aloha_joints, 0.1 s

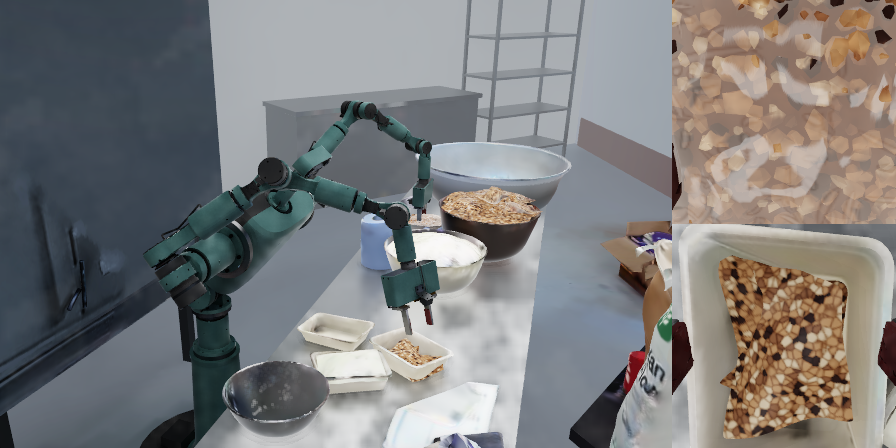R joints 77 117 80 52 13 62 41, 752 -146 125, 26 -13 -96, -46 -89 0, 65. L joints 81 -45 -46 -70 5 -58 55, 513 766 68, -1 -1 -100, -1 100 -1, 59. Base. Camera 1080 -1467 876, -36 87 -34, 92 38 0
[1.417, -0.789, -0.811, -1.221, 0.092, -1.016, 0.967, 0.69, 1.352, 2.038, 1.402, 0.906, 0.231, 1.088, 0.719, 0.75, 0.000, 0.000, 0.000]

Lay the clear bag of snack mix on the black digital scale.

[1.418, -0.788, -0.811, -1.222, 0.092, -1.015, 0.967, 0.22, 1.352, 2.038, 1.402, 0.906, 0.231, 1.088, 0.719, 0.74, 0.000, 0.000, 0.000]
